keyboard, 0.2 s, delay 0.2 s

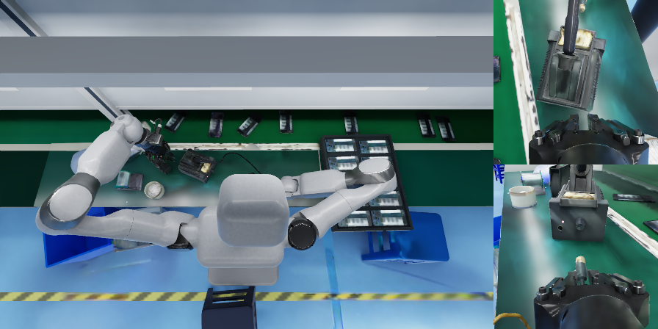R -58 1151 308, -81 52 26, 28 -4 96, 16. L -347 1039 379, 27 96 -5, -21 1 -98, 12. Camera 1188, 0 95 32, 100 0 0

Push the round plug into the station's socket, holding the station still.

R> a11 s3 k7 e1 j3 x16 L> f9 w3 e1 j1 x9
